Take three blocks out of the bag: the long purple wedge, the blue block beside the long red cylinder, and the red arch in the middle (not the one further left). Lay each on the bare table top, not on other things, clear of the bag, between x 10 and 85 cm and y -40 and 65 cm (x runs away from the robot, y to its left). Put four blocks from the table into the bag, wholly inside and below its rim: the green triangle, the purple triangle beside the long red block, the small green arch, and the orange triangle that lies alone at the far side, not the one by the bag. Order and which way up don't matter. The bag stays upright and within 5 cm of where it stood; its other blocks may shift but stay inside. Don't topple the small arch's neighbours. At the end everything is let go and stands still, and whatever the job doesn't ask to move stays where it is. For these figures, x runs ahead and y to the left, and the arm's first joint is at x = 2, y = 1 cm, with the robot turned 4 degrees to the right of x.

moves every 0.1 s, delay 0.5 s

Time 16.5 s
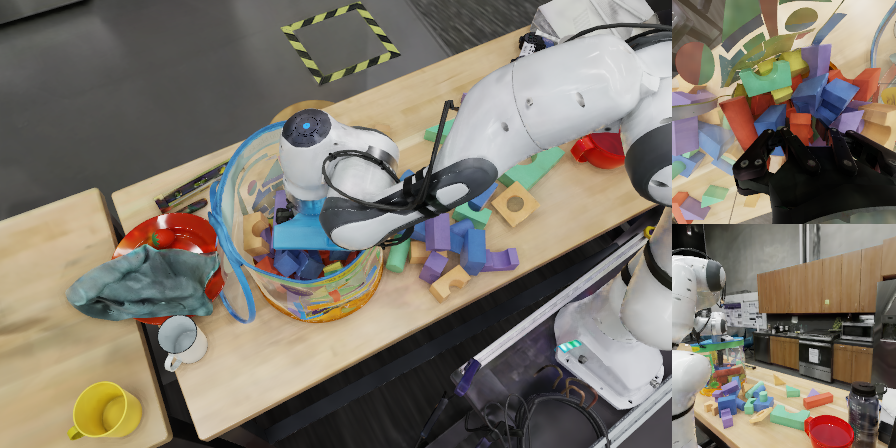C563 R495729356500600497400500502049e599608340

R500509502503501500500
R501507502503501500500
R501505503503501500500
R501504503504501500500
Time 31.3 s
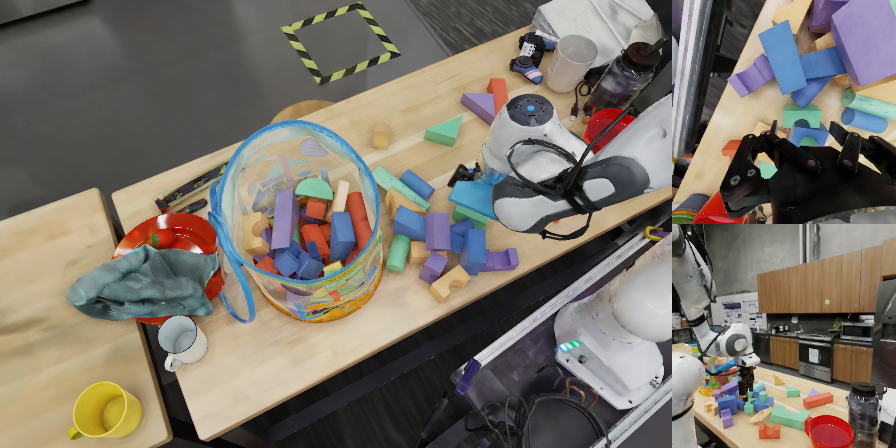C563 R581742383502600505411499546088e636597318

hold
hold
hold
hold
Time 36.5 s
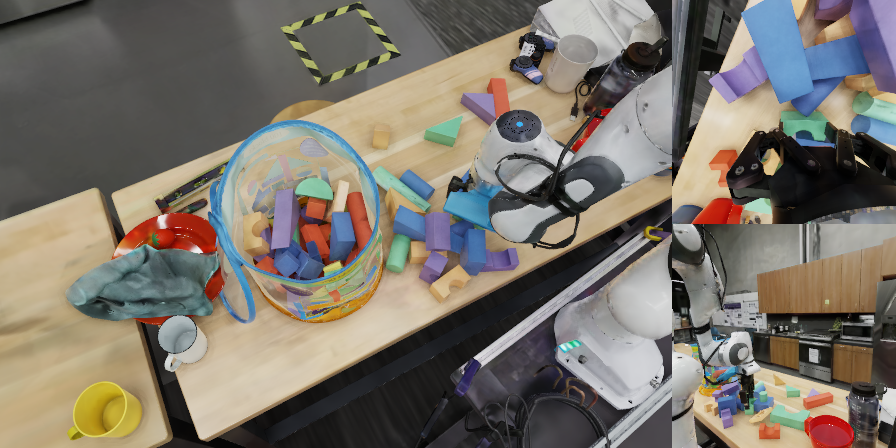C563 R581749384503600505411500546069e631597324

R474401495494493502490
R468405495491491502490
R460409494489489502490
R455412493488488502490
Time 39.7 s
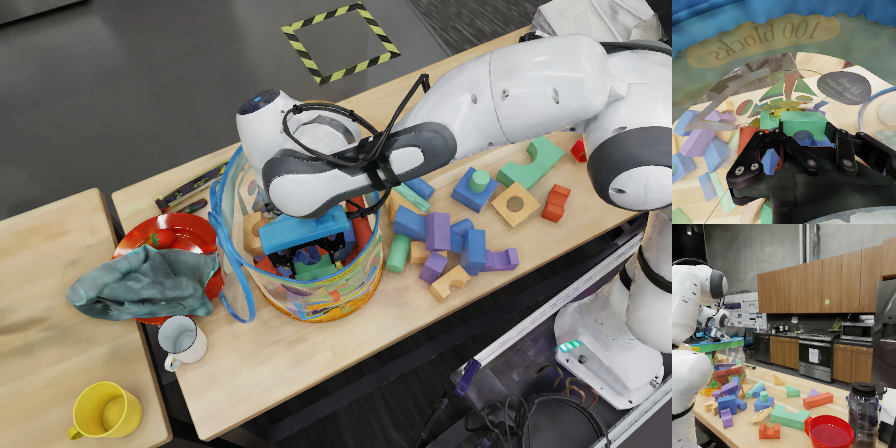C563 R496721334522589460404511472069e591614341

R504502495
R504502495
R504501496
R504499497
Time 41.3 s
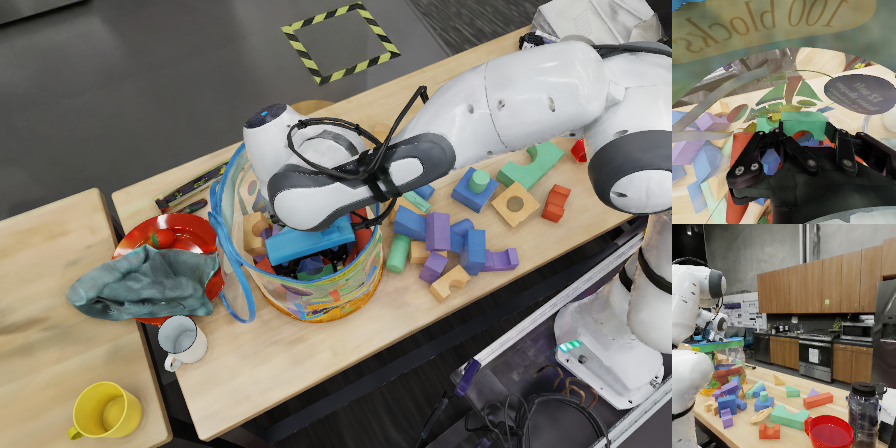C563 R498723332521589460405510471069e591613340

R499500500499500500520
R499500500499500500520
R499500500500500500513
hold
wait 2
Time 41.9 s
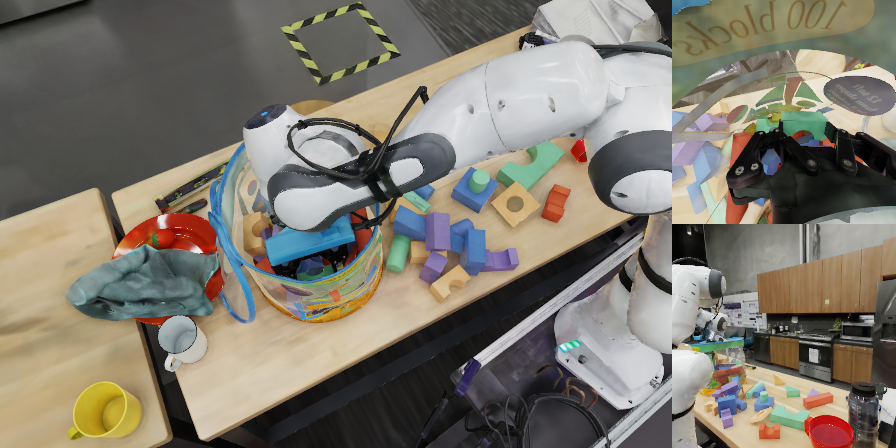C563 R498723332521589459405509471075e591613340

hold
hold
hold
hold
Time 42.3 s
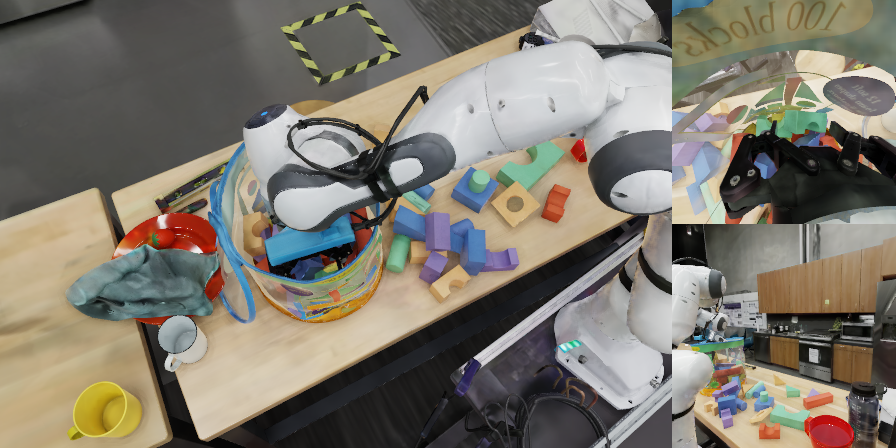C563 R498723331521589459405509471089e591613340

hold
R498486504500501499500
R496472507501503499500
R496458513508514495500
R498448518514526491500
R503449522520535488492
R508454525523538487492
R512464526524540486494
R514472528525541485500
R516481531525542485500
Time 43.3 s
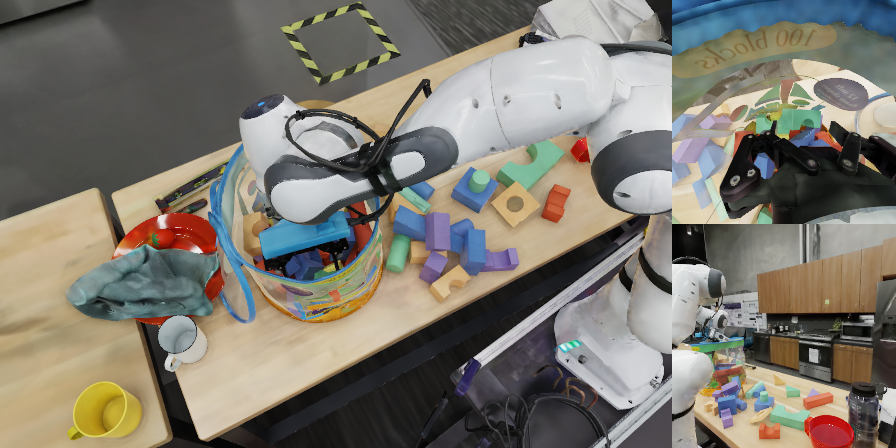C563 R495716334518590461402511481089e593612339

R517487533525542485500
R516496534524542485500
R515502535524542486500
R512512533524542486500
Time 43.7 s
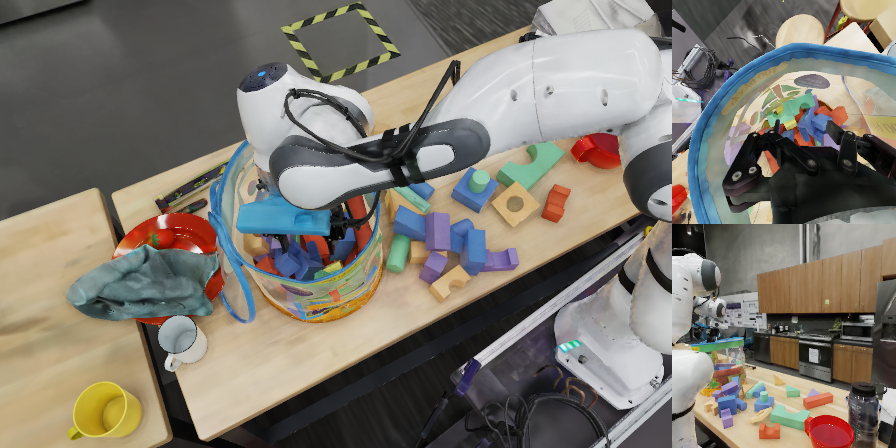C563 R495703341515596474405521523080e598608335

R509520531525542486500
R505532527524542486500
R502540524524541486500
R503541518519532488500
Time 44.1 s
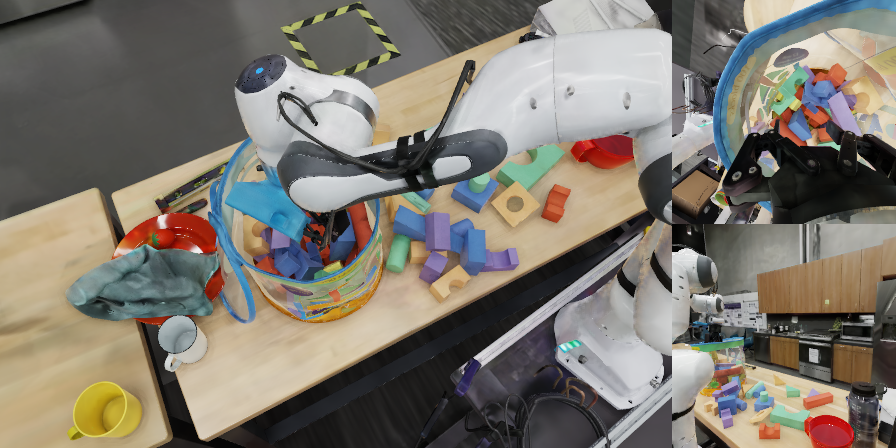C563 R499701350519598490426521564080e599607333

R504538514514523491500
R503524510509513494500
R501510508507507496500
R498501507505504498500
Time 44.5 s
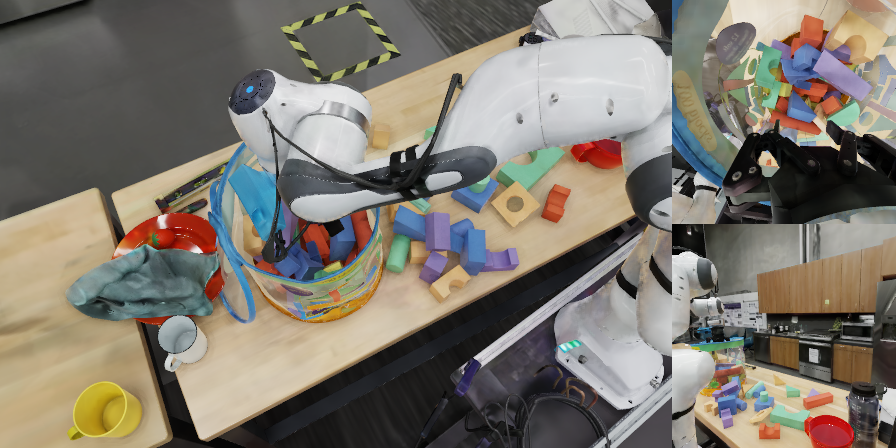C563 R502708358529596502460510591080e596609333

R497497506504502499500
R498497505504502499500
R499498505504502499500
R500499503503501498500
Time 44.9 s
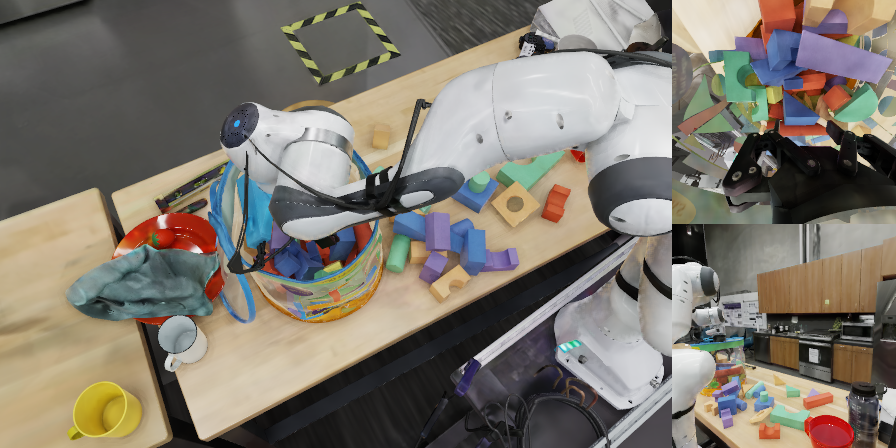C563 R504718360536593505477504597080e590613334

hold
hold
hold
hold
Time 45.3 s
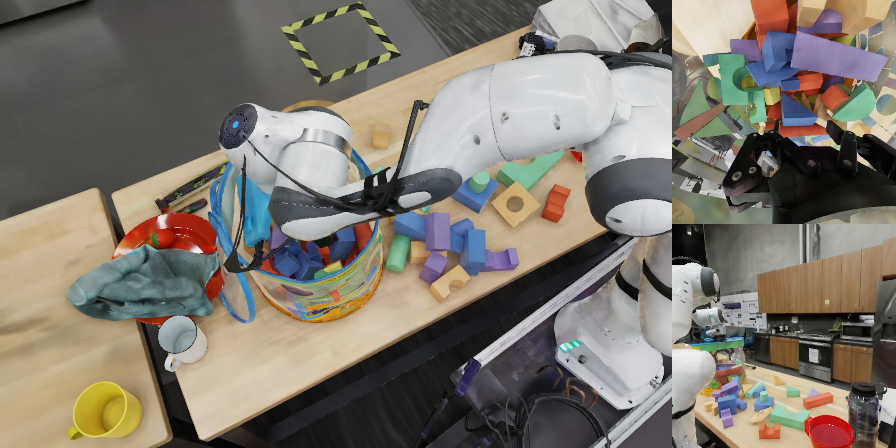C563 R503718361536593506479501598080e589613334

hold
hold
hold
hold
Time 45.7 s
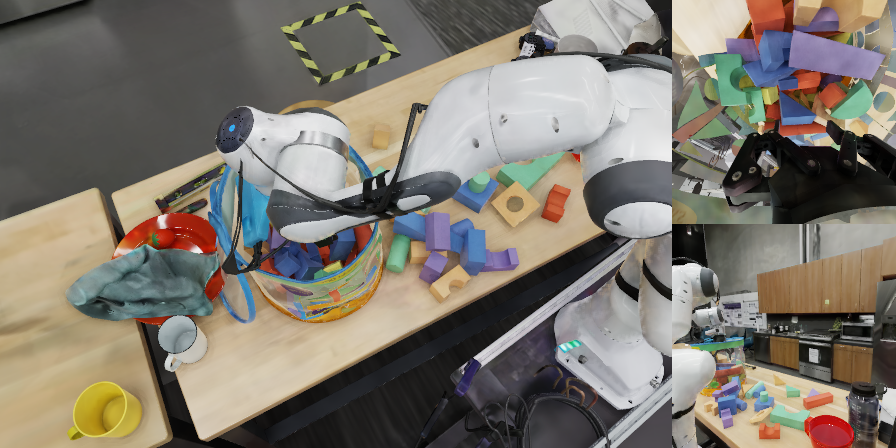C563 R503717361537593508479500598080e589613334

R503508500
R507517499500498500500
R510525500
R512531501
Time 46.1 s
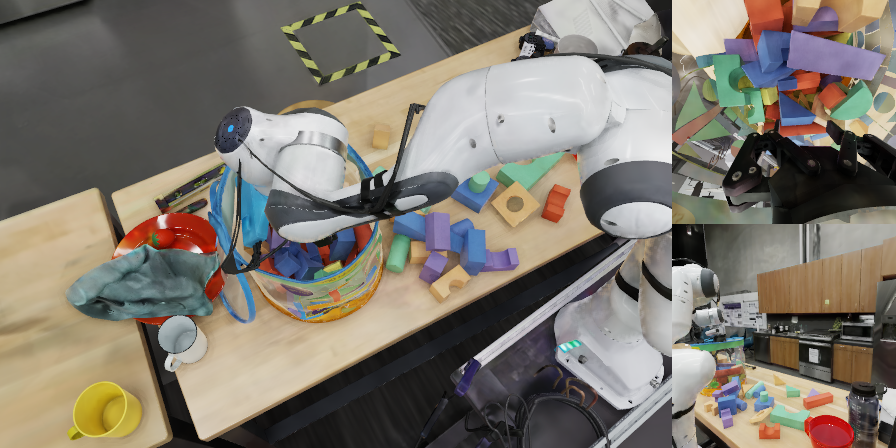C563 R503718361537592508480500598080e588614334

R511529501
R509524501500498503500e502497493
R506515501500499503500e504496492
R504508499499499503500
R502504495498498503500
R501503495497499503500
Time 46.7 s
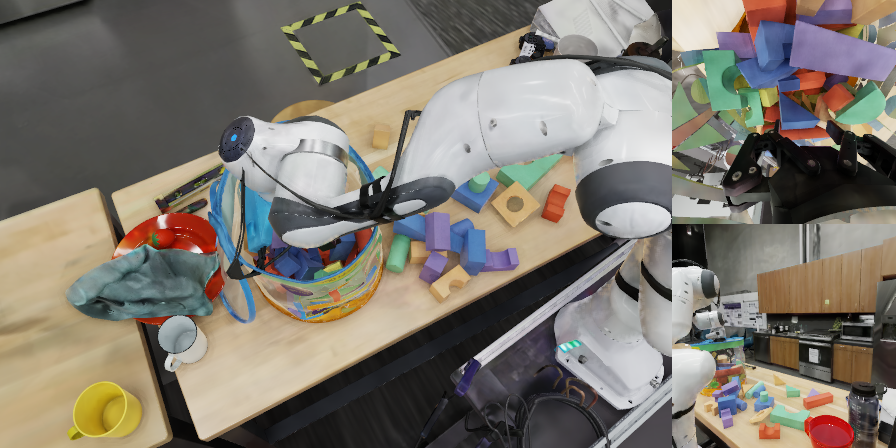C563 R505724362539592508479500598080e587615334

R502503496497499503487
R502503496497499503487
R502503496497499503489
R504502498498499502500
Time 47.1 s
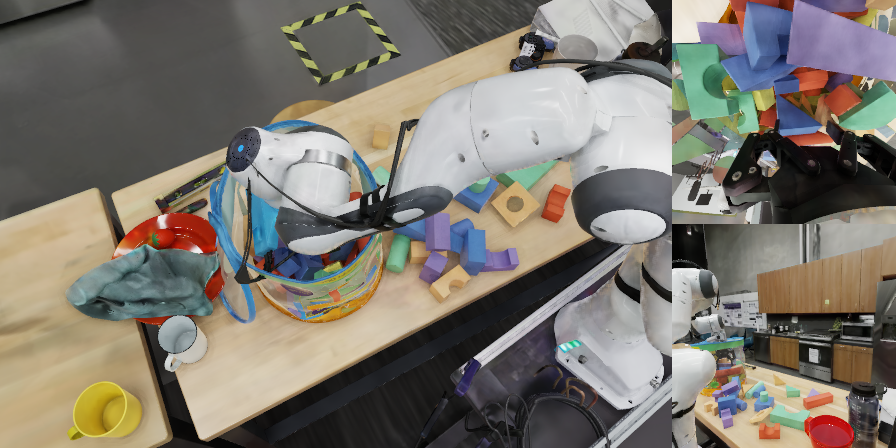C563 R506727363540591511478498598080e587615333

R504502499
R504502499
R503501499
R502501499
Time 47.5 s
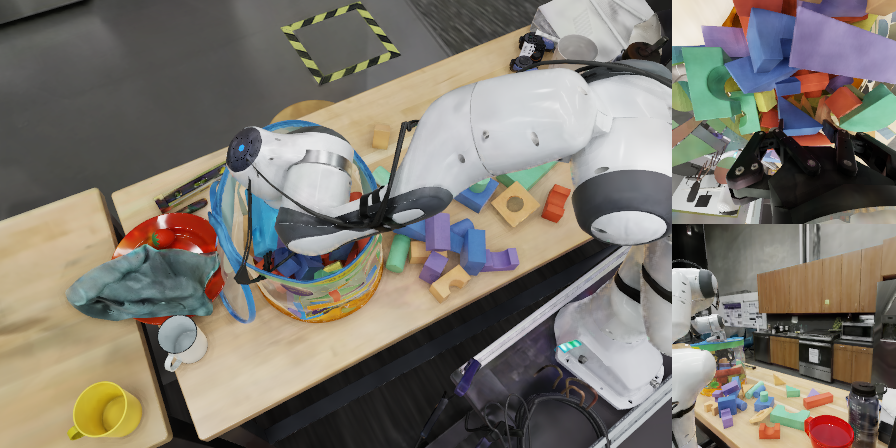C563 R506727362538592509478499598067e587615333

R502501499
R502501499
R502501499
R502501499
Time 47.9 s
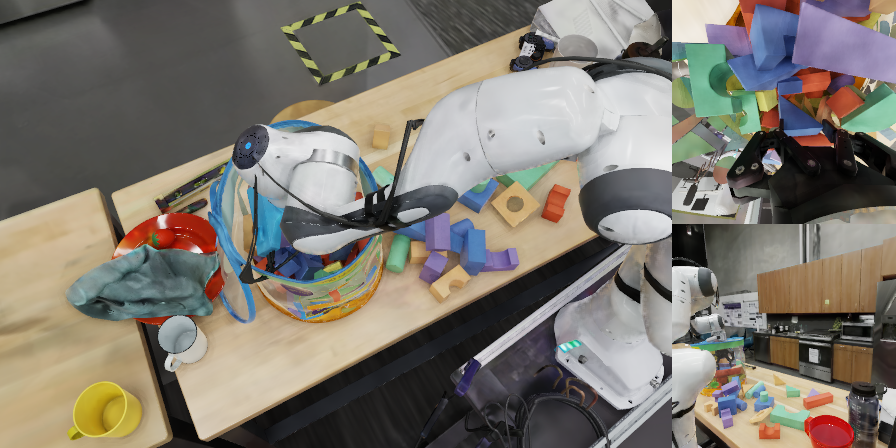C563 R506728362536593509477500597068e588614332

R502501499
R502501499
R502501499
R502501499
R502501499
R502501499
R502501499
R502492499
R502482499
R502463499
R501445500500500500500
R494430497500500502500
R487422494499500504500
R479413494499500506500
R474408494499500507500
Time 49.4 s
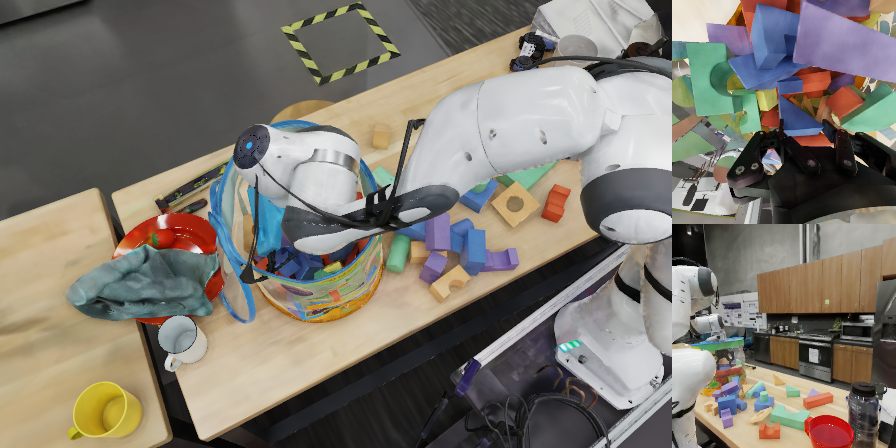C563 R507726362537593509477500597068e590612332

R475404503498500508500
R478402511498500509500e506496497
R488407528498500510500e508496501
R496411542498500510500
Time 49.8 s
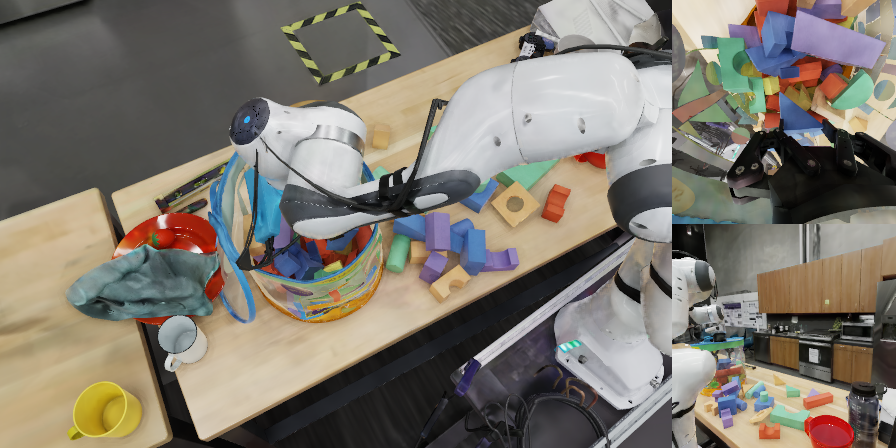C563 R506708361534594508478500597068e595609331

R508423555498500511500
R516433563497500511500
R525447570497501512500
R531457574497501512500
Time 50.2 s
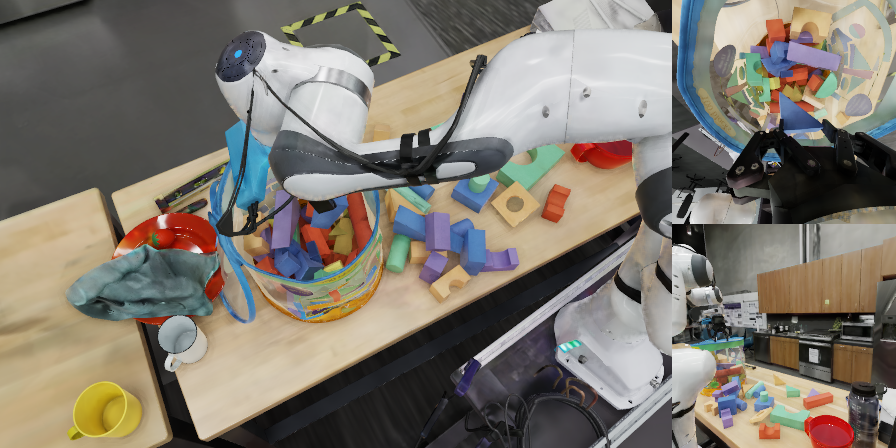C563 R501682363524597506477500597068e600606330

R535470576497500513500
R536479577498500514500
R538491577498500514500
R540500575498500515500
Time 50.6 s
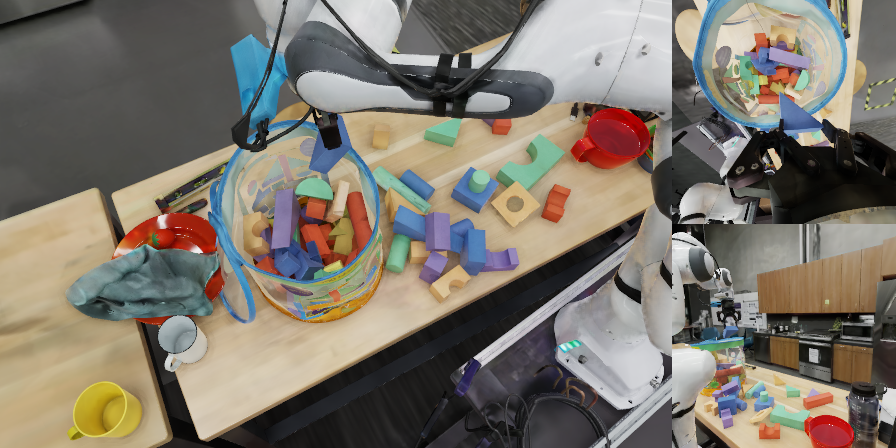C563 R505662382512599503477500597068e606604332

R541509573498499515500
R541515571499499515500
R541521568499499514500
R540526566499500514500
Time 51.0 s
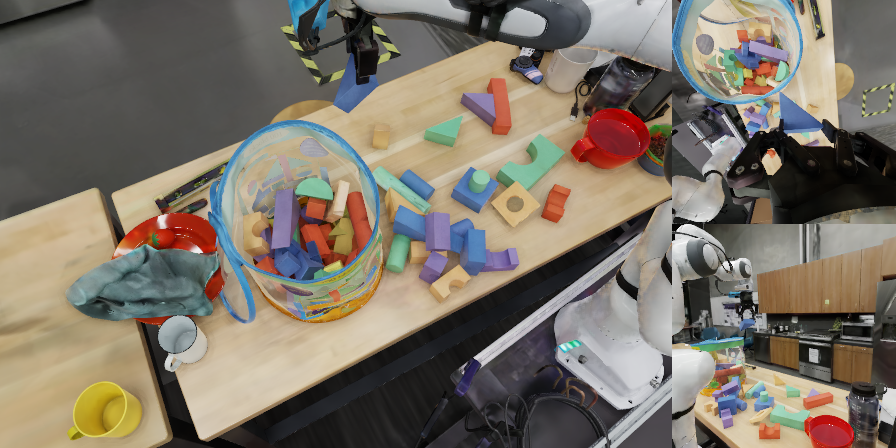C563 R517656407499600499478501598068e612602336

R538533564499500513500
R536540565499499513500
R534548563499499512500
R532553562499499511500
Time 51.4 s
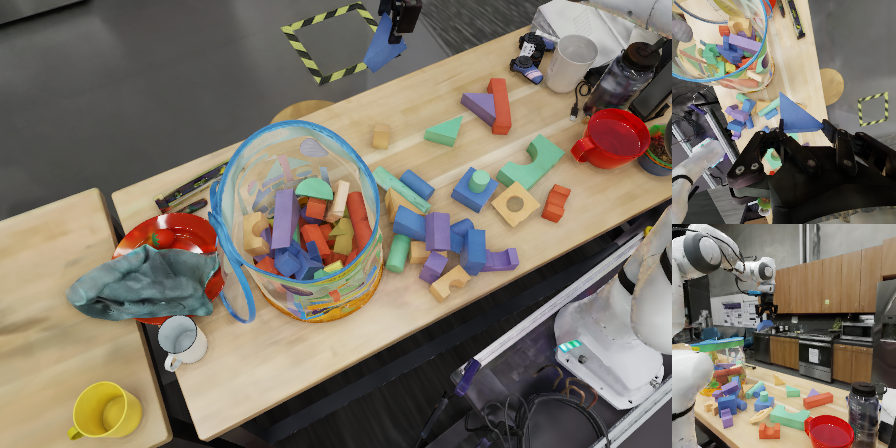C563 R531660430484599495478501598068e617602341

R530560558499499510500
R527564555500499510500
R524570550500499509500
R522574545500498508500
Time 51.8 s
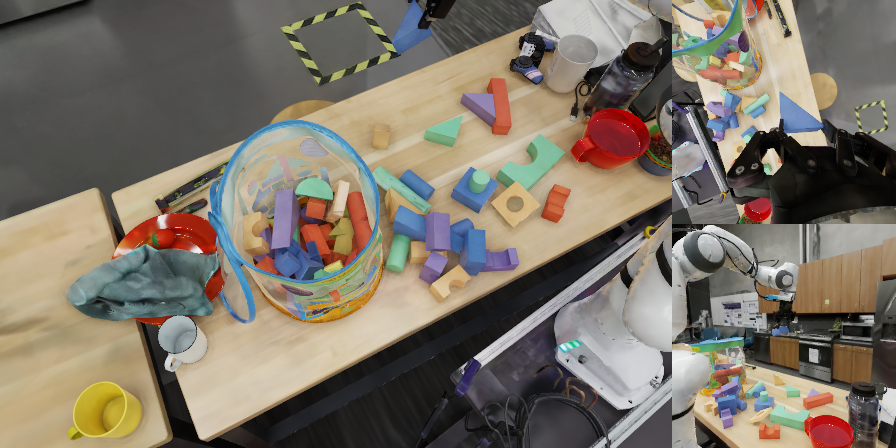C563 R545672449470595492478501598068e618603347

R519578538500498507500
R515581533499498507500
R508583525500498505500
R504585519500498503500
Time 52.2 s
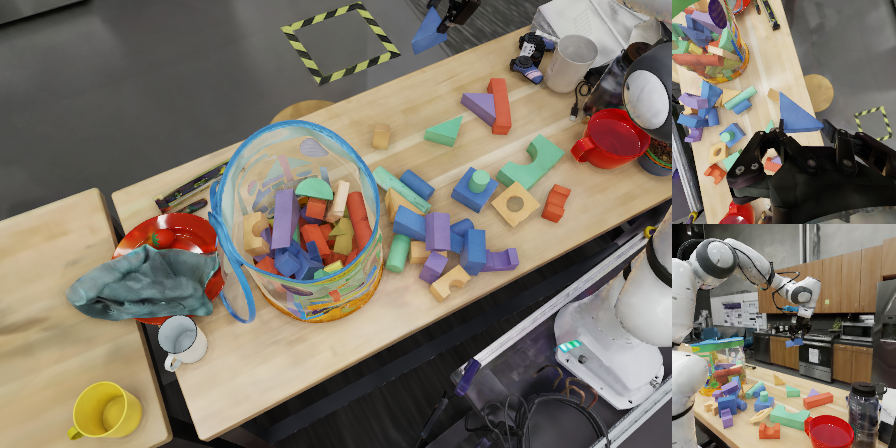C563 R556691464459591490479501598068e615609357

R497578512
R492571507
R489557505
R488546505
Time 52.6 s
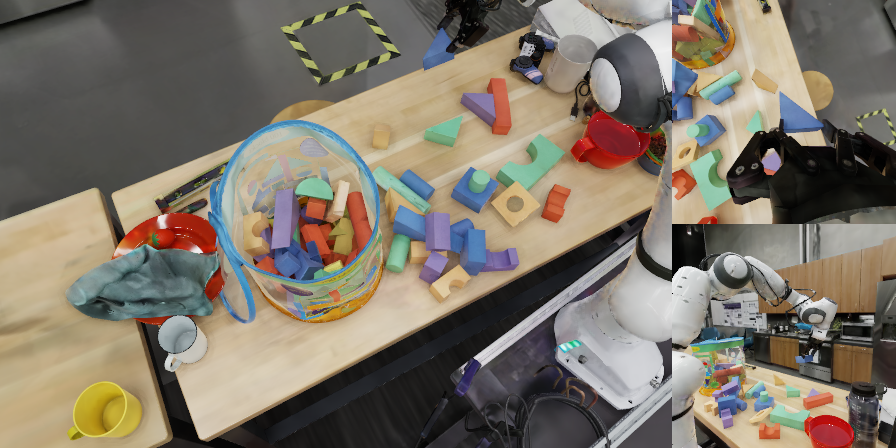C563 R565716473452587489480501598068e612617368

R488531506
R488521506
R488510507501498502500
R488503508501498502500
